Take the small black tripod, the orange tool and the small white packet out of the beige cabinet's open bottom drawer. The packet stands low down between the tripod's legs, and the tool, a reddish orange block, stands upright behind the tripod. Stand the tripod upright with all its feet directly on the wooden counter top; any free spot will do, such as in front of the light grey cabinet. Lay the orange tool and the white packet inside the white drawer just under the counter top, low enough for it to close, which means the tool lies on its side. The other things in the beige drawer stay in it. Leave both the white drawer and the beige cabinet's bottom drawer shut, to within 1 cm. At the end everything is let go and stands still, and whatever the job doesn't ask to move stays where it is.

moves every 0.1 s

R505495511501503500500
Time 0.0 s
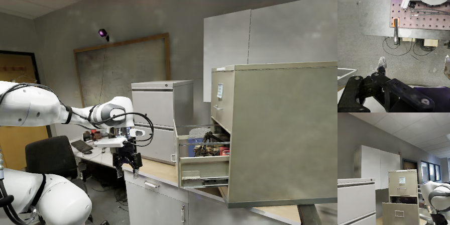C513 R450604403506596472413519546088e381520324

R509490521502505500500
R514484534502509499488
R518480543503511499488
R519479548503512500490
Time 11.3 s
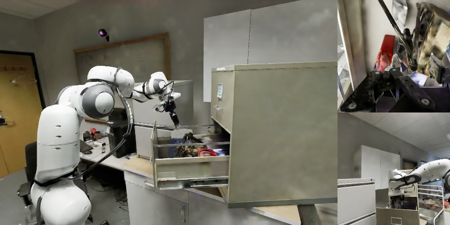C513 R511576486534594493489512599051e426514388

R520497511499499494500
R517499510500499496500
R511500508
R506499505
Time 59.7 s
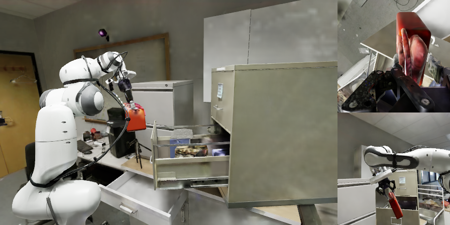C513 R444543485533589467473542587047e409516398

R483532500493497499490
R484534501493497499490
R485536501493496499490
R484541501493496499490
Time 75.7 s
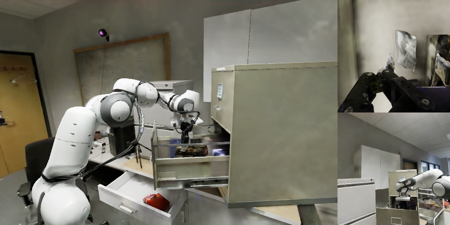C513 R515606478482598501500499600066e440524396

R504511498
R505510498
R505509498
R505508498
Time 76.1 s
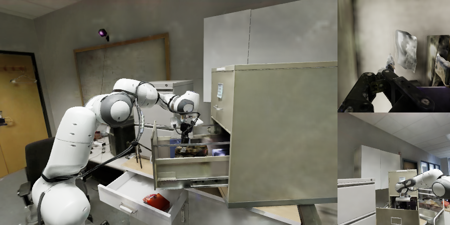C513 R515607478482598500499499600066e440524397

R505506499
R504504499
R503502500
R502500500
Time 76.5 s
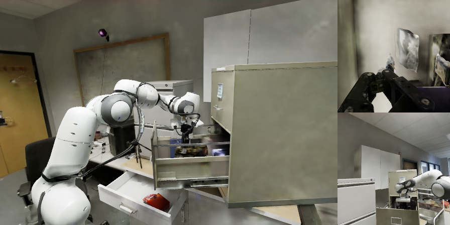C513 R516609477482598500498500600066e440524397

R502499500
R502499500
R502499501
R502499501
R501499501
hold
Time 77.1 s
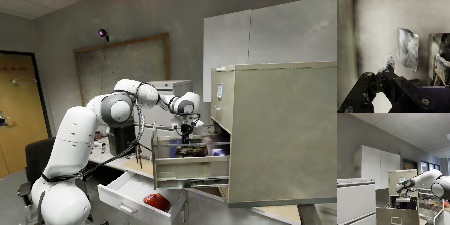C513 R516609477482598500498500600066e441524397

hold
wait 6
R498510499
R497522499500501500500
R496534500
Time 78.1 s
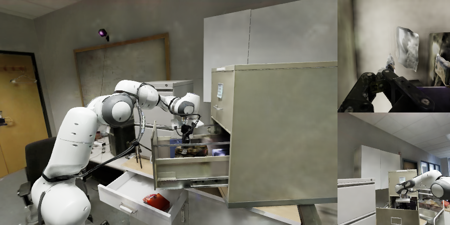C513 R517611478483598499498501600066e441525398

R494543500500502500500
R491547499
R489547499
R488543499
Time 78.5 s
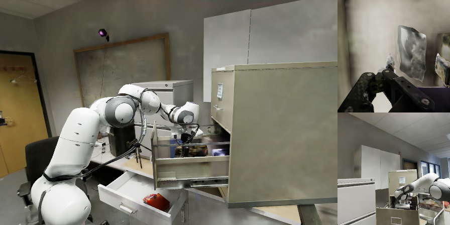C513 R516625478483598498499502600066e442527400

R488538499
R489531499
R489526499502502501500
R491516500503502501500
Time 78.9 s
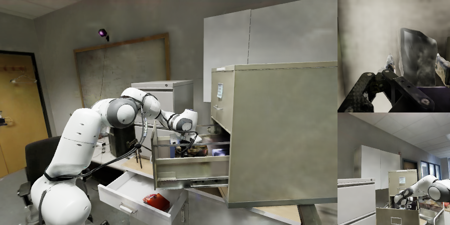C513 R514635477483599497499503600066e443528402

R492509500503502501500
R493503501503502501460
R493501501503502501460
R493500501503502501460
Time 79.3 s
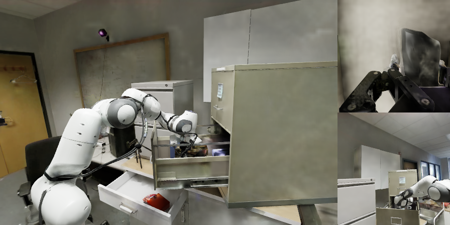C513 R514636477483599497499503600049e443529402

R493500501503502501460
R493500500503501501460
R494499499502501501465
R495499499501500501468
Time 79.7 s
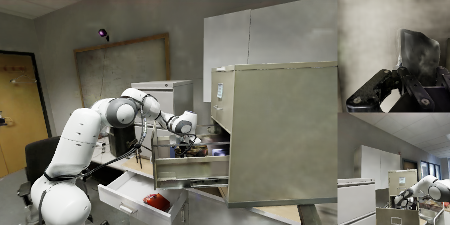C513 R514636478483599499500501600032e442528402

R496499498500500501468
R498499499500500500468
hold
hold
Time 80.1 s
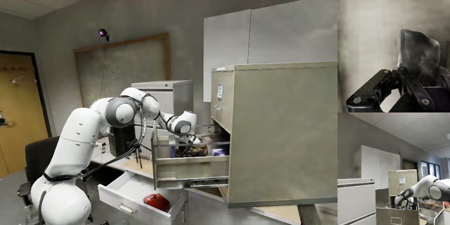C513 R512636478482598500500500600032e442527401

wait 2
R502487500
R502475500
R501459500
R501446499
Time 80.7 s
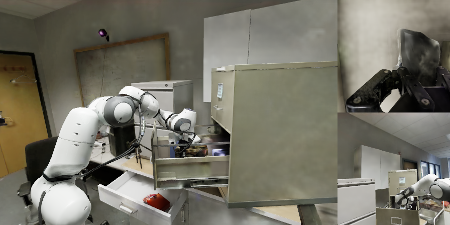C513 R512631478483599501500499600032e441525399

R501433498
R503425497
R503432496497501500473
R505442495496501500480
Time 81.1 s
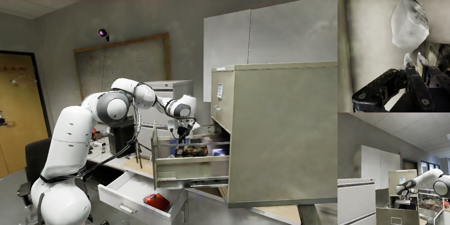C513 R511610479482598504499496600011e438521395

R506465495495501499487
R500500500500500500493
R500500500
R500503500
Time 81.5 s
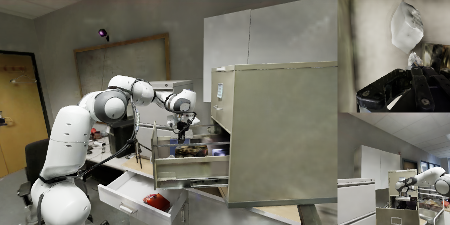C513 R510605479482598504498495600000e437520393

hold
R502498501
R502499500
R502499500
R502499500
R498502501499503502514
R495504502497505504512
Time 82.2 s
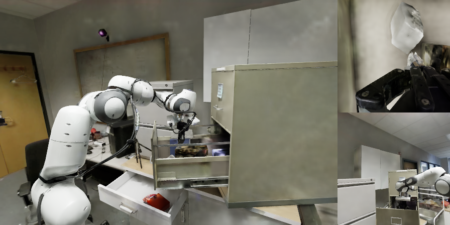C513 R510604479481598504499495600007e437520393

R488507503495510507530
R484510504493512509520
R487510505493511508519
R490510506493510508531
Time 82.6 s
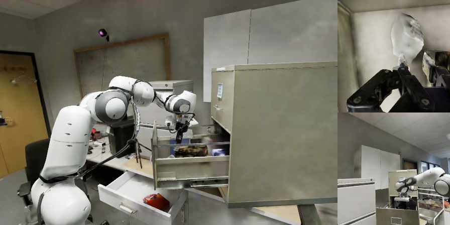C513 R506606479475597503508499600032e437521394

R492509506493510507521
R492508506494509507520
R493507506494509506511
R495505506495507505500
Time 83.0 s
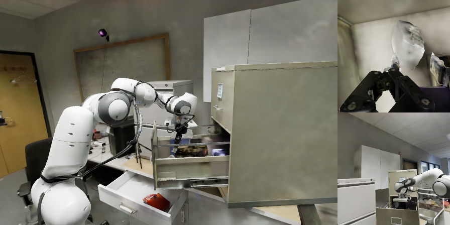C513 R503608479470595501515504599053e438523396

R495505506495506505512
R494505506495507505512
R494506506495507505512
R496505505496505504500
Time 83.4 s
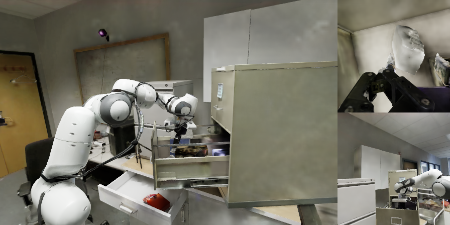C513 R501609480467594500520507598065e439523397

R498503504496504503500
R499502504497503502500
R500501504497502502500
R500501504497502502500
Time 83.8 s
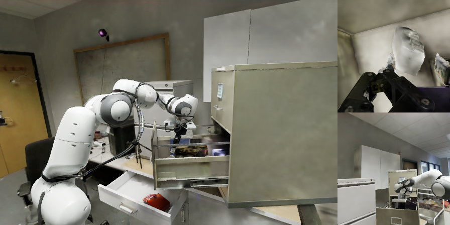C513 R501610480466594500521508597065e440524398

R500501504497502502500
R501502504
R501502503
R501501501
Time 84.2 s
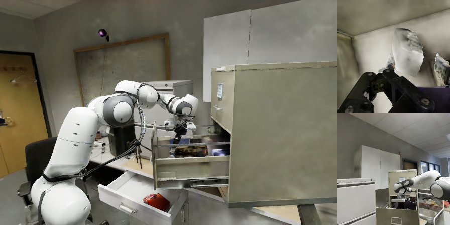C513 R501610481464593498523511597065e441525399

hold
hold
hold
hold
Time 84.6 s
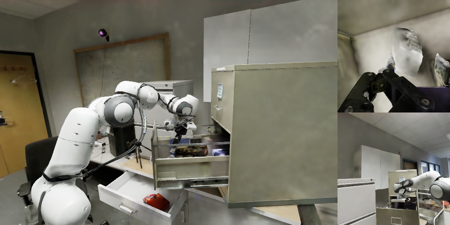C513 R501610481464593498523511597065e441526400

hold
hold
hold
R498500499
R498500499
R498500499
R498500499
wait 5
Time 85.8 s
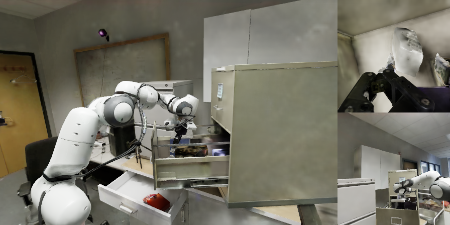C513 R501610481464593498523511597065e441526400

hold
hold
hold
hold
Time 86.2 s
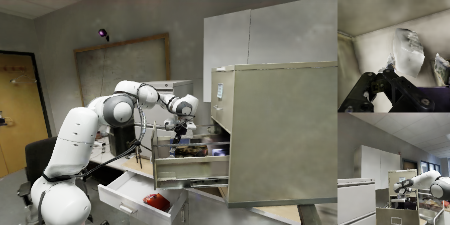C513 R501610481464593498523511597065e441526399

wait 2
R498510501
R495519501
R491528501
R489533500
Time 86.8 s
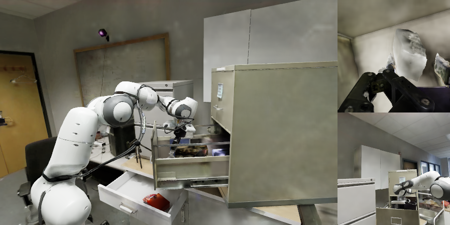C513 R499615481464593498523512597065e440525400

R488534500
R487533500
R489528500
R491523500
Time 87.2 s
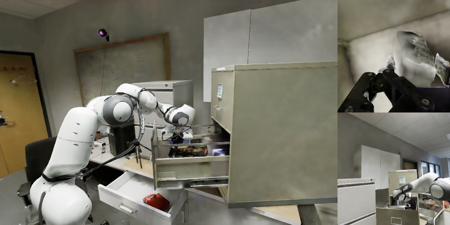C513 R495625480464593497524513596065e439525400

R493519501
R494516501502498499500
R496510502502498499500
R497505503502498500500
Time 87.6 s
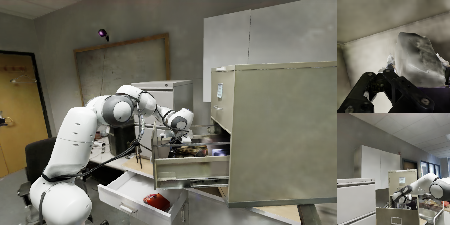C513 R493630480464593497524513596065e439525401

R499501503502498500460
R500499503503498499460
R501499503502498499460
R500499503502499499460
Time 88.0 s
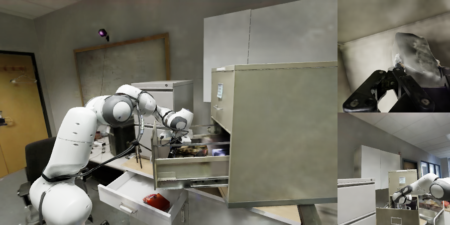C513 R493630480464593497524512596043e439525400

R500499502502499500460
R500501502501499500466
R501503502501499500469
R501503501500500500469
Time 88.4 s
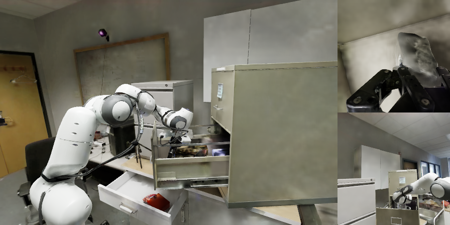C513 R493629480464593498523511597032e438525400

R502503501500500500469
R502503501
R501503501
R501503501
R501503501
R501491501
R501479501
R501462502
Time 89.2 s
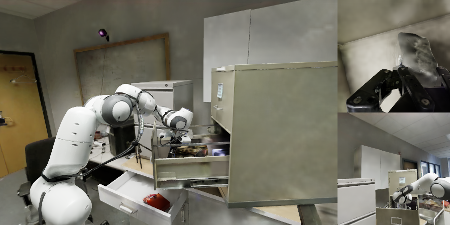C513 R493628481465593499522510597032e438524399

R502445501
R501427499
R500415496
R500420494497502501490
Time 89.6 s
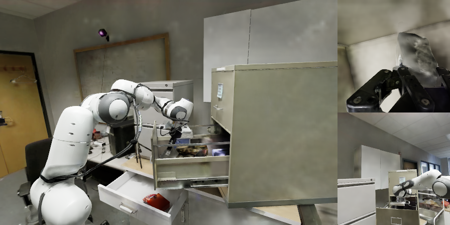C513 R493612483464593501521507598032e437522397

R500430493496502500490
R501453492496502500490
R501473492495502500490
R501486492494502500490
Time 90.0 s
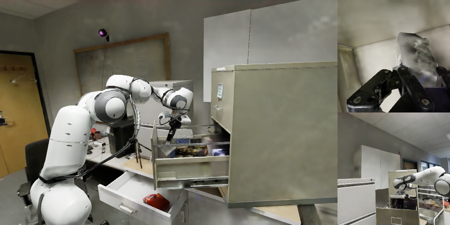C513 R493599483465593502521505598032e436520395

R501491491494502500490
R501492492494502500490
R502492492494502500490
R502492494496501500490
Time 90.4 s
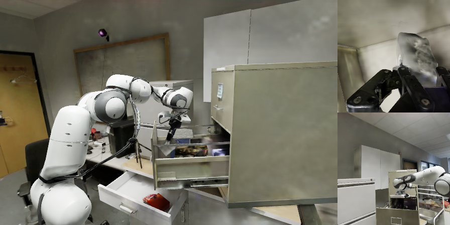C513 R493598481464593500522509597031e436521395

R502494497
R502497498
hold
hold
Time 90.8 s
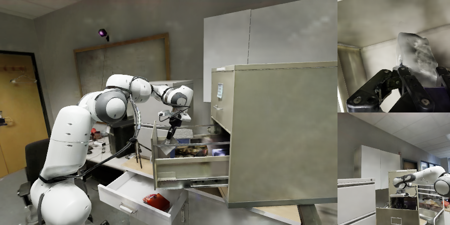C513 R493597481464593498522510597031e436521395

hold
hold
hold
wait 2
R500487500500499498490
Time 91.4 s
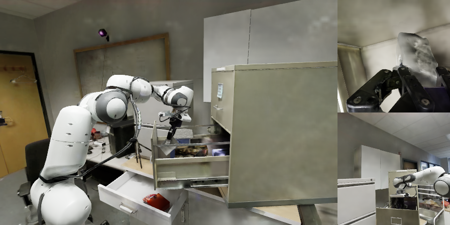C513 R494597481464593498522510597031e436521395

R501475500500498496490
R501454501500496493490
R500439503500494490490
R499426504499492488490
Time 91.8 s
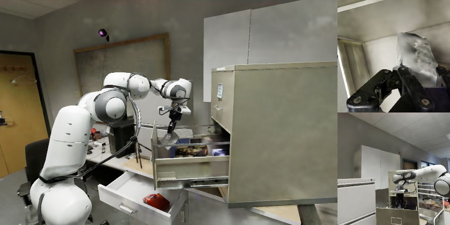C513 R495586481471595496519509598031e435521395

R498421506498491486490
R492421509497490485490
R486425513497489484490
R471436518496489484490
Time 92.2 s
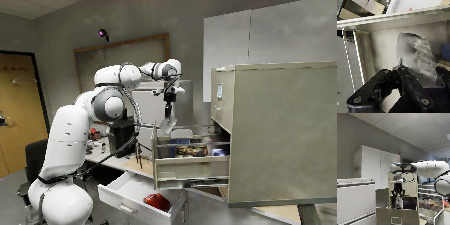C513 R492561482486599492509510599031e432520396

R459446522495488485490
R454464522495490487490
R454478522495491490490
R457488519496493491490
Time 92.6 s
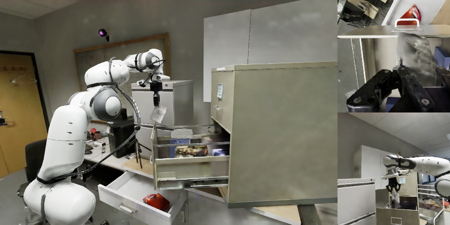C513 R477549488500599486500514599031e427520400

R472495513497495494490
R472501513497495494490
R468505514496494494490
R461508516496493494490
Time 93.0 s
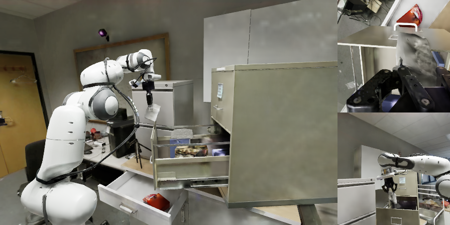C513 R468548492507598483495517598031e423520402

R467508513496495495490
R469517513496495495490
R472524513496495495490
R470531515495494495490
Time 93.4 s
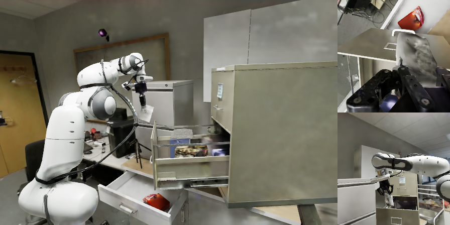C513 R458551496512597479491522597031e419521404

R477527514497495495490
R478531516498494495490
R480535516498494496490
R479540517498494496490
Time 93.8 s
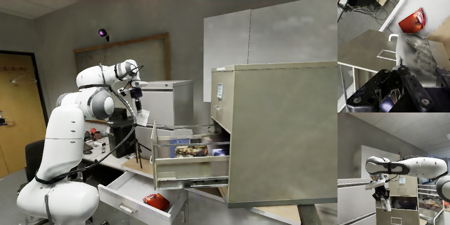C513 R451559500517595475487527595031e416521405

R483534513498495496490
R483536514498495496490
R482538514499494496490
R480542516499494496490
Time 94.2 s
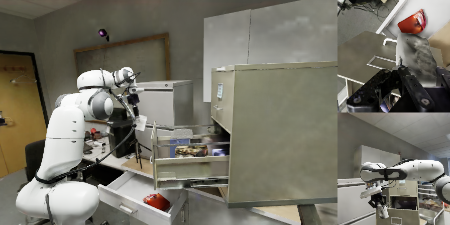C513 R446569504521594473484531594031e414522407

R484534513499495496490
R484536513499495496490
R485539513499494496490
R483544515499494496490
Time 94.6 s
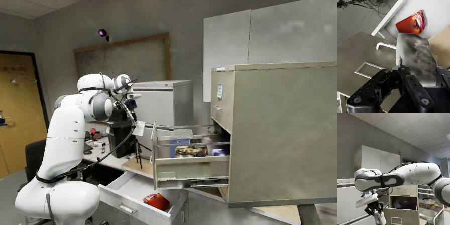C513 R442579507525592471481534592031e412524410

R486536512499495497490
R486538512499495497490
R487540513500494497490
R486544514500494497490
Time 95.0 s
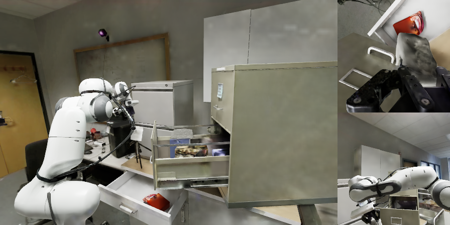C513 R438590511529591470478537590031e411526413

R488536510500495497490
R488539510500494497490
R488541511500494497490
R487546512500494497490
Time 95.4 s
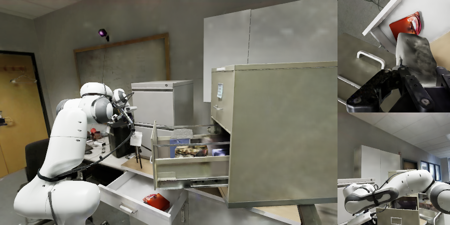C513 R436599513532590469476539589031e410529415

R489537509500495498490
R489539510500495498490
R490541510500494498490
R489546512500494497490
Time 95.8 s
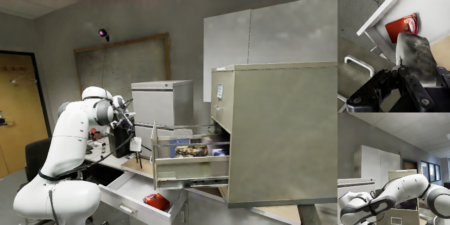C513 R433611516535588469473541587031e409532419

R490538509501495498490
R489540508501494498490
R489542507501493498490
R489546507501493498490
